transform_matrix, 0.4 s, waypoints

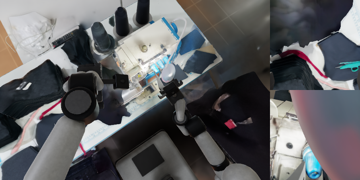R 449 -241 182, 100 -2 0, -2 -96 26, 18. L 499 -3 274, 7 8 -99, -87 49 -2, 89. Camera 320 -45 842, 18 -12 -98, -56 -83 0
right matrix: 0.006 -0.021 1.000 0.449 0.263 -0.965 -0.022 -0.241 0.965 0.263 0.000 0.182; gripper: 0.018
left matrix: -0.481 -0.874 0.069 0.499 -0.871 0.485 0.079 -0.003 -0.102 -0.022 -0.995 0.274; gripper: 0.089

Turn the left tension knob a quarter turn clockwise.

right matrix: 0.004 -0.013 1.000 0.450 0.269 -0.963 -0.013 -0.239 0.963 0.269 0.000 0.184; gripper: 0.010
left matrix: -0.402 -0.914 0.046 0.507 -0.912 0.405 0.065 -0.026 -0.078 -0.016 -0.997 0.279; gripper: 0.090
